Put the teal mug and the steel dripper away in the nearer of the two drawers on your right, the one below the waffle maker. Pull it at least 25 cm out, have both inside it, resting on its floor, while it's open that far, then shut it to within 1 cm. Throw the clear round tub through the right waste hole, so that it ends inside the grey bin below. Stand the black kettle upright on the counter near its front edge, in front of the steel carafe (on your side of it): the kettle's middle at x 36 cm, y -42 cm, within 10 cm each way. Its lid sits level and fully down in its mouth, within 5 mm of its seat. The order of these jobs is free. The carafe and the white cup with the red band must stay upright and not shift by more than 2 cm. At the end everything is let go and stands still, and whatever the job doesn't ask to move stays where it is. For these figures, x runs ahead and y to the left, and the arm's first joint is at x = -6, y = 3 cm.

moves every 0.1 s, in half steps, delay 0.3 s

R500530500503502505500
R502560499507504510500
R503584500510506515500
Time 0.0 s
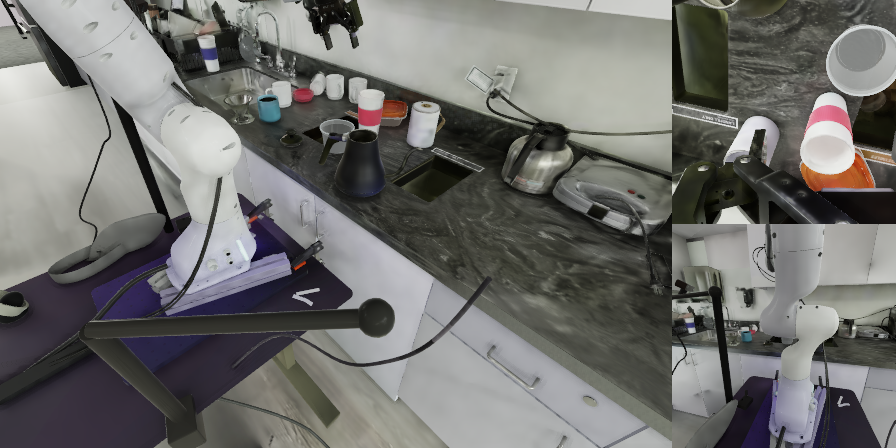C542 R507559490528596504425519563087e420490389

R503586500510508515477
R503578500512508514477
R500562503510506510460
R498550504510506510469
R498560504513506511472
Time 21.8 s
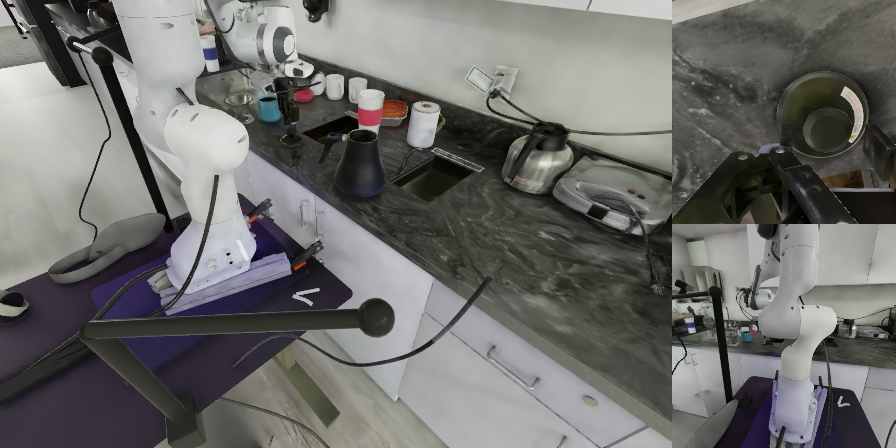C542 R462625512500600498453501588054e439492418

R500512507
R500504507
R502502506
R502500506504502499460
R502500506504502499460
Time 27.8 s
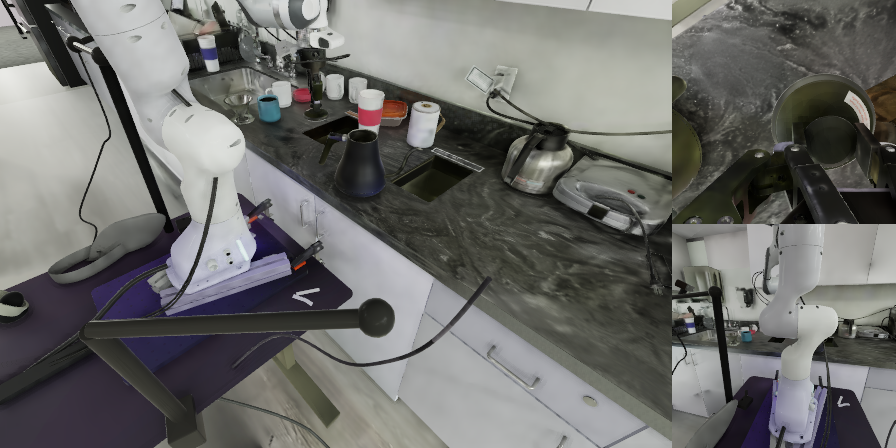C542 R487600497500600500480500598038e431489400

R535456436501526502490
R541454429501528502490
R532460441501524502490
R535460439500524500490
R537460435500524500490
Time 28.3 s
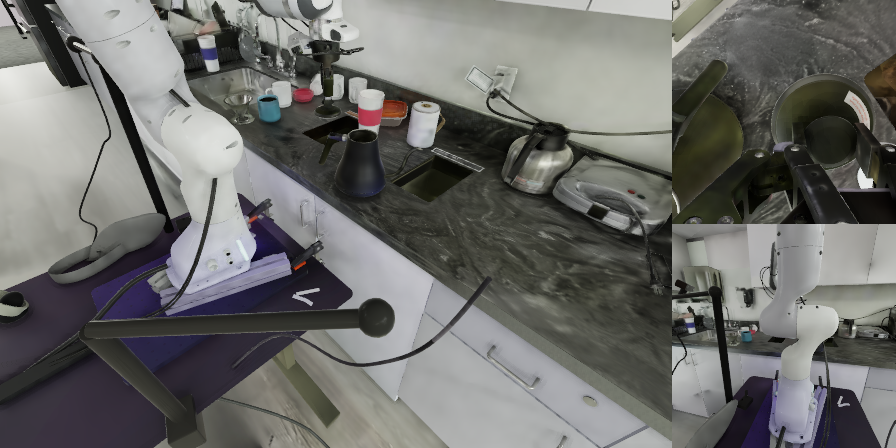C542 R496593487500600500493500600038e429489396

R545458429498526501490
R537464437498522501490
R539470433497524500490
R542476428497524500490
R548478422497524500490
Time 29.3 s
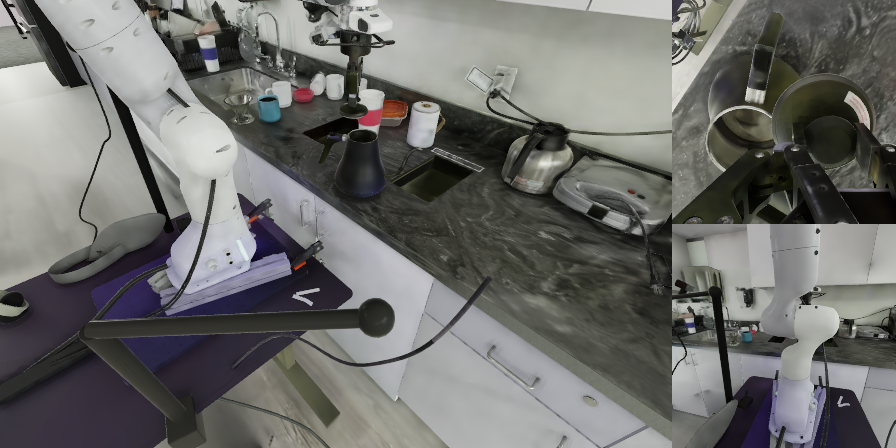C542 R514584466499600501518499598038e425489390

R514494458497514500490
R511494463497512500490
R508494467497510500490
R507494468496510498490
R505494469496510498490
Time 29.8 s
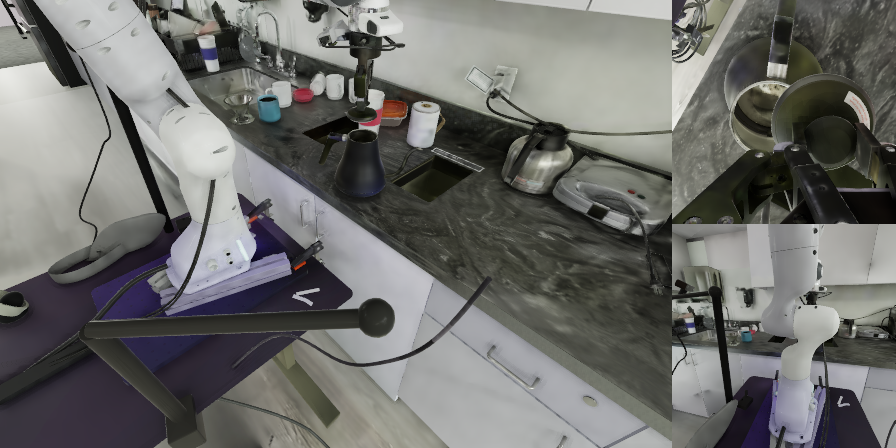C542 R520584459499600501524499597038e426489390

R506494471496510498490
R503494473497508500490
R501494477497508500490
R497494482497506500490
R497494485
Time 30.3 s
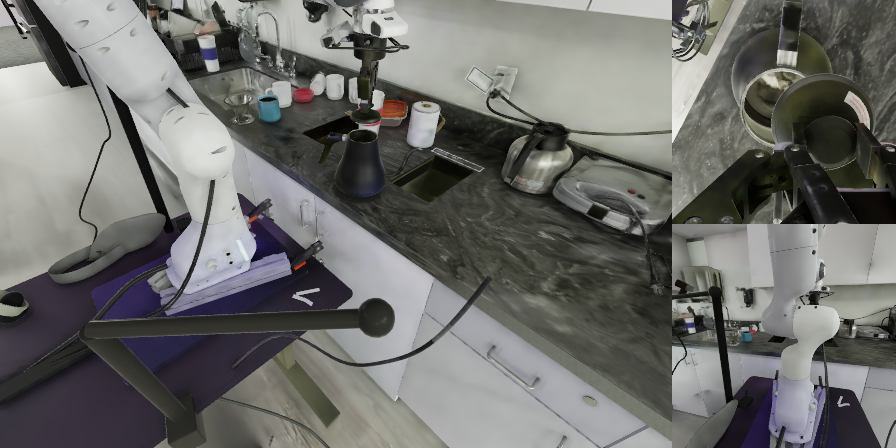C542 R522584456499600501527499596038e426489390

R495494486
R495494486
R495494489
R495496493
R493498497
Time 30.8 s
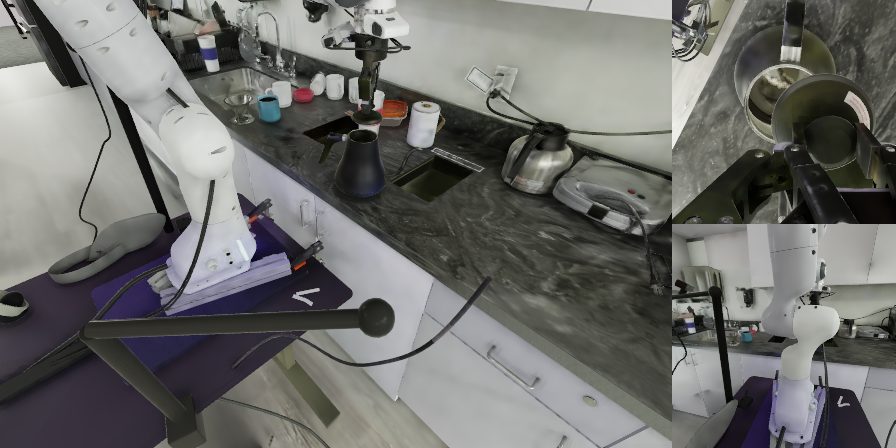C542 R522584455499600501529500596038e426489390

R496500501
R496502501
R498504501
R497504500
R499504498
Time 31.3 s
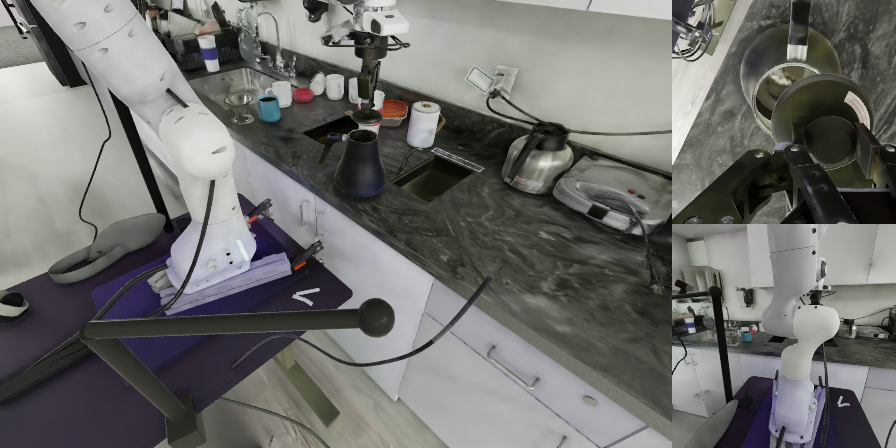C542 R522583454499600500530500595038e425489389

hold
hold
hold
hold
hold
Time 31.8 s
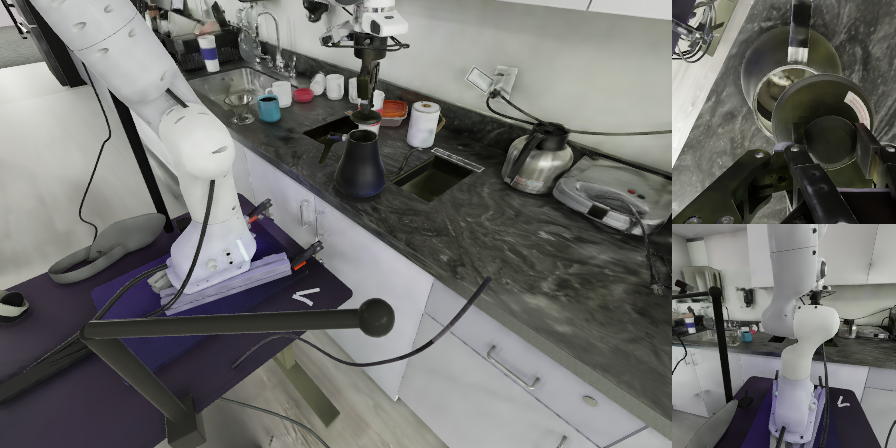C542 R522583454499600500530501595038e425489388

R495510486
R491520474
R489522471
R491526474
R496526481
R501524487
R504522492
R507520495
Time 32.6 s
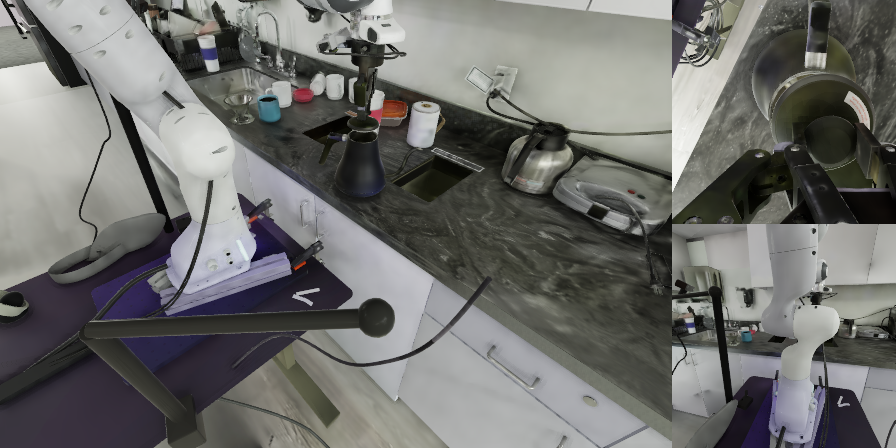C542 R519586450498600499531501595038e423490387

R508514497
R508514497
R509514499
R510516497
R510518497
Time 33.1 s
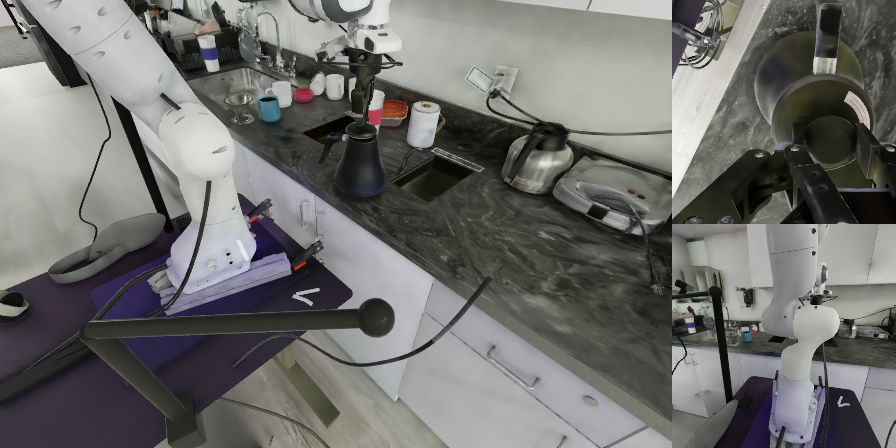C542 R518590449498600499531501595038e423490387

R510514497
R512510499
R512508499
R512508499
R512508499
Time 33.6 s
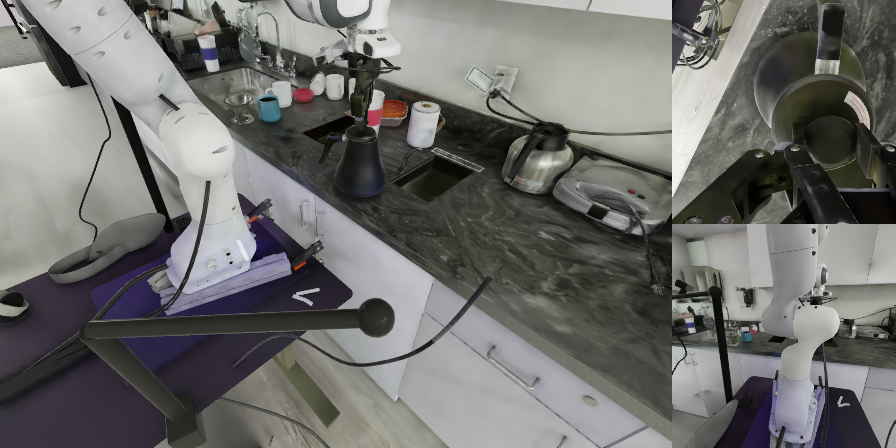C542 R518592449499600500531501595038e423490387

R512508499
R510506497
R509506499
R506504501
R504502502
R501500504
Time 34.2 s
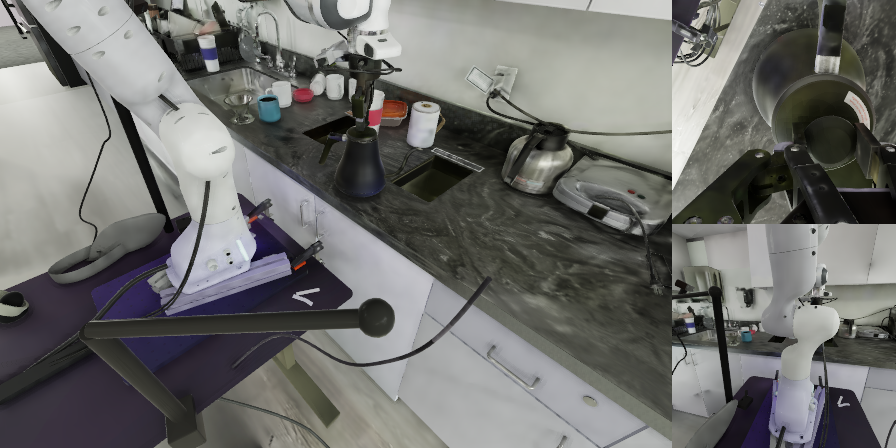C542 R519592448500600500530500595038e423490387

R501498504
R501498504
R500498503
hold
hold
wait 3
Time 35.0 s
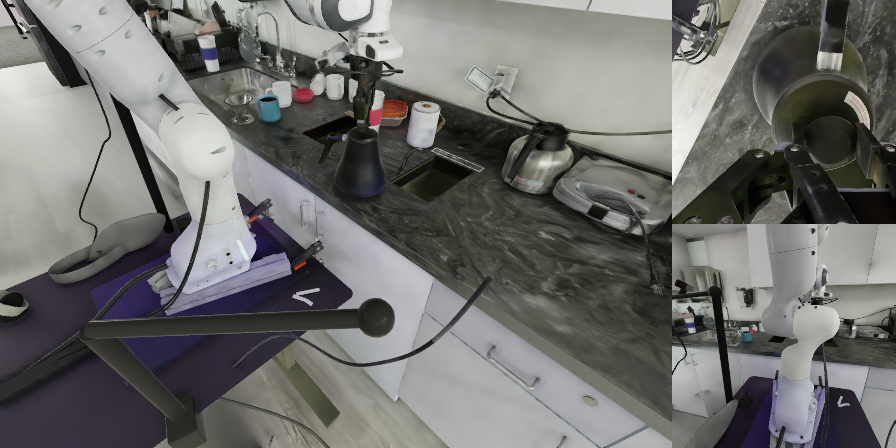C542 R520593448500600500530500595038e423490387

hold
R500498503500500500514
R500496503500500500510
R500494503500500500519
R498492501500502500514
R488458504502502499506
R473424507
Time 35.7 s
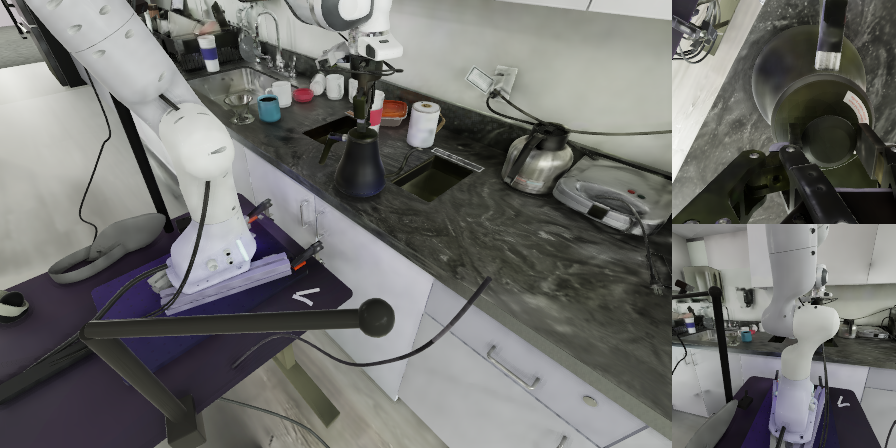C542 R520593449500600500529500596047e423490387

R447444515500506500487
R428474519500510500487
R418510519500512500488
R433522509498510501500
R445534502500508500500
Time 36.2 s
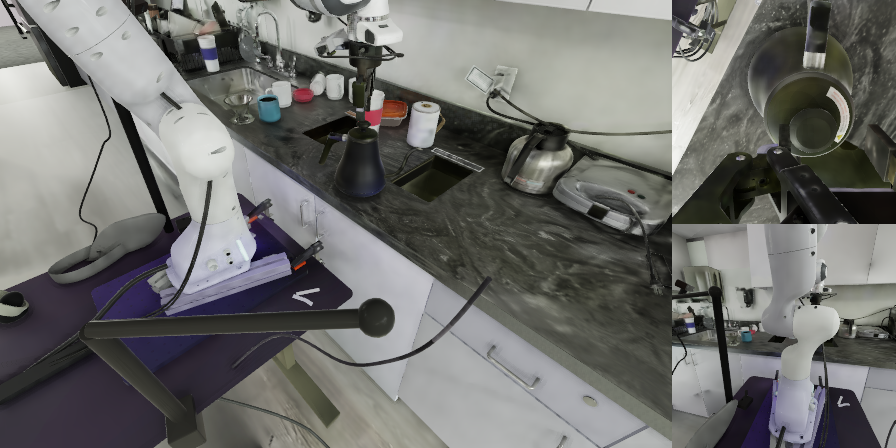C542 R519586451501600500529499596052e421490386

R460538499502508499500
R466540500502508499500
R468538500502508499500
R470532502503506498500
R473528504503506498500
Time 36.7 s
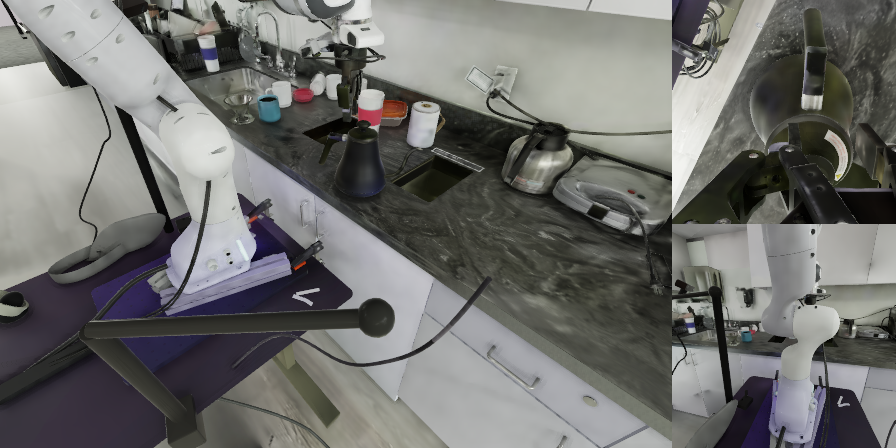C542 R511589454501600499532501595044e417491385

R473524504503506498500
R475524503503506498500
R475522503503506498500
R475520503
R478516503
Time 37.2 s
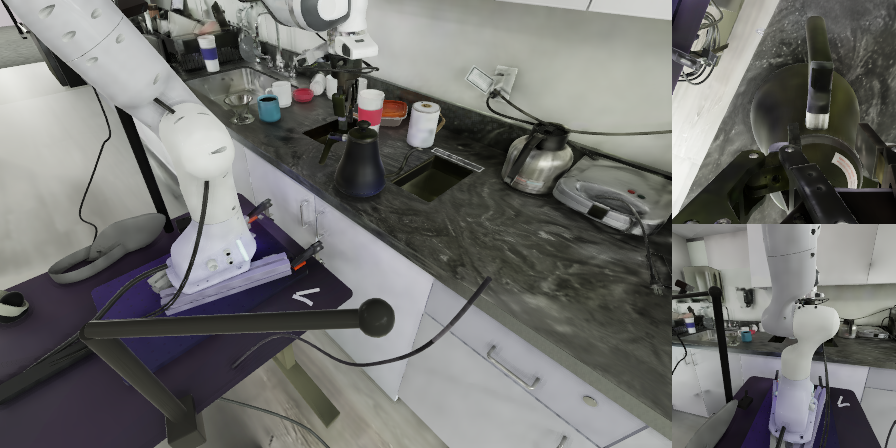C542 R508594454501600498533501594044e417491386

R481510504
R482506503
R484506502
R484506502
R484506502
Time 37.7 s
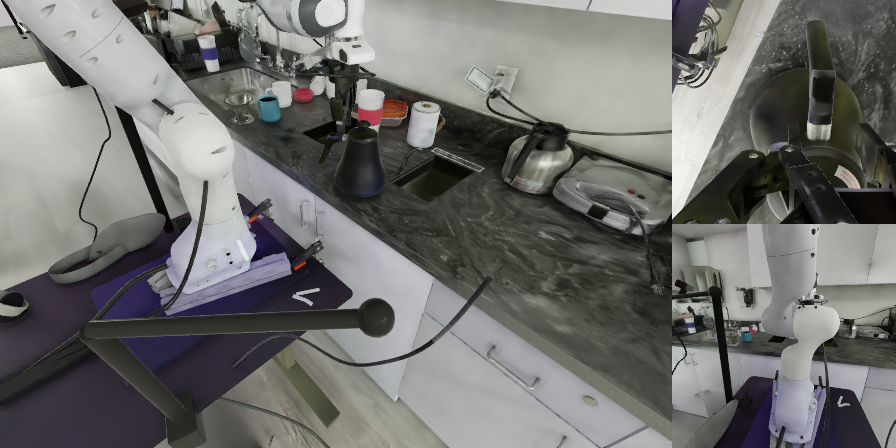C542 R507597454501600498534501594044e417491386

R486504500
R489500498
R493498497
R498496497
hold
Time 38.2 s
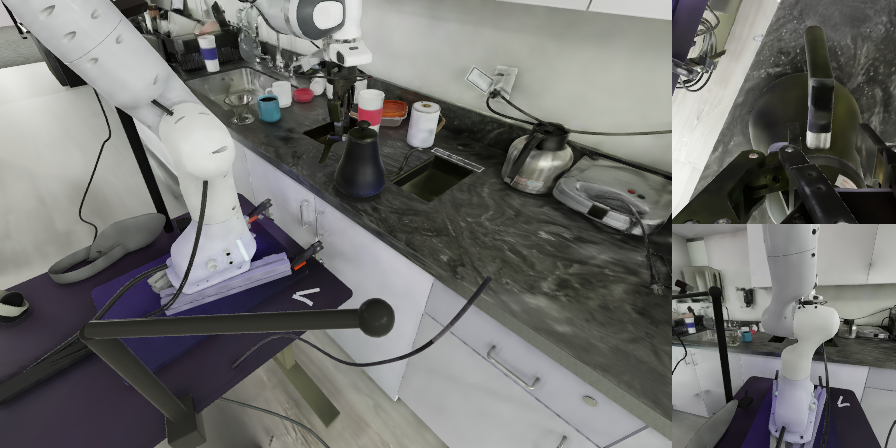C542 R506598455502600499535500594044e417491385

hold
hold
hold
hold
hold
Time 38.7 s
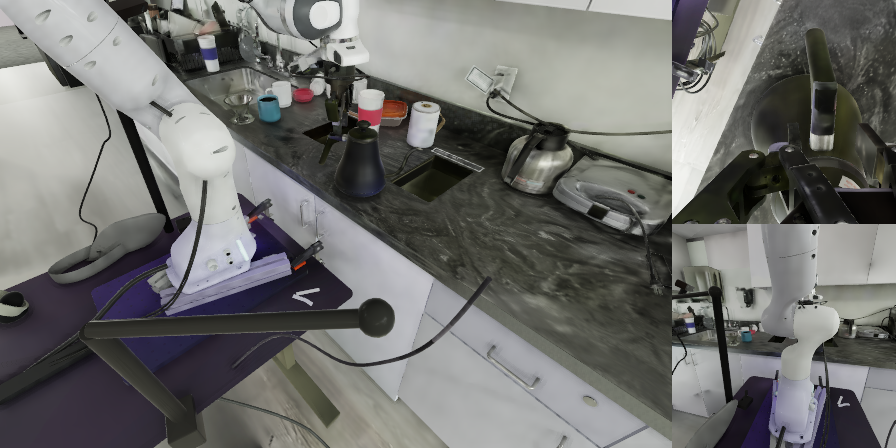C542 R505597454502600500536499593044e415491384

R502524499
R503546498
R503562498
R503568498
R506560498
R507552500
R507540500
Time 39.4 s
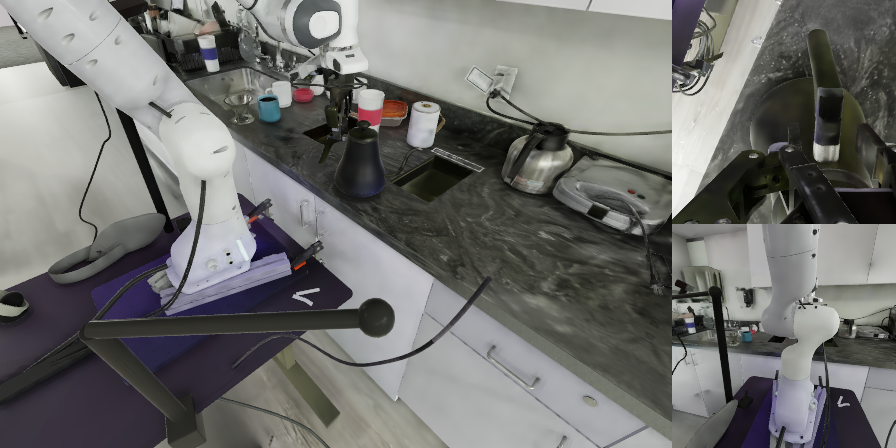C542 R505602454502600500536499593044e417491385

R507532500
R507520500
R507512500
R507506500
R506504498
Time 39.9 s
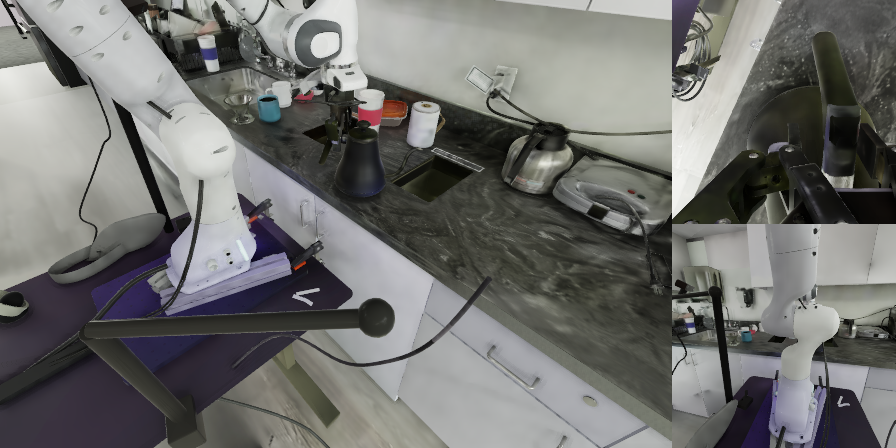C542 R505610454502600500536499593044e421490388

R506504498498500501460
R506504498498500501460
R506504498498500501460
R507502500498498501467
R506498498500498500476
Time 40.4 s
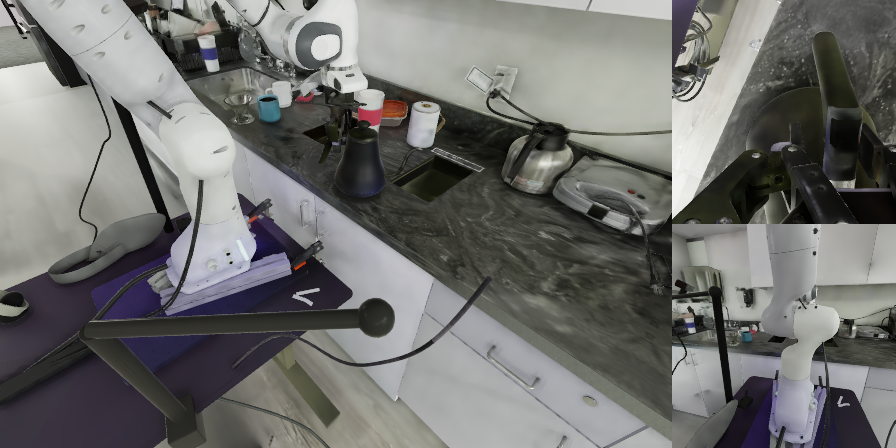C542 R505611454502600500536499593037e421490388

R506498498498498501481
R506498498498498501481
R504498499498498501481
hold
hold
